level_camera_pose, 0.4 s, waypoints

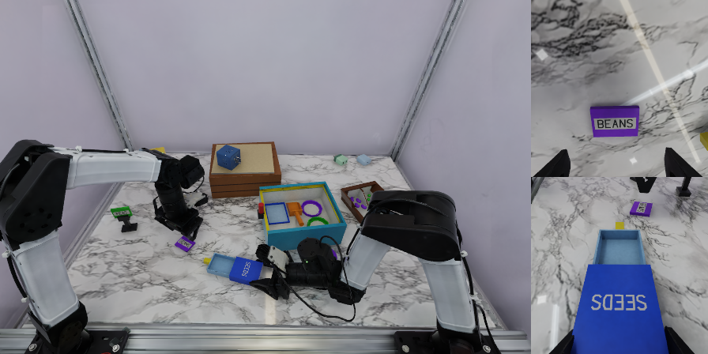R -12 640 356, -90 38 23, 25 0 97, 60. L -230 600 461, 1 100 1, 87 -1 -50, 73. Camera 658, 1 64 76, 100 -1 0
R497660339410538523525500597060 L443650365501600501587499450073

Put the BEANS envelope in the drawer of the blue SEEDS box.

R497660339410538523525500597048 L442658366502600502587499450074
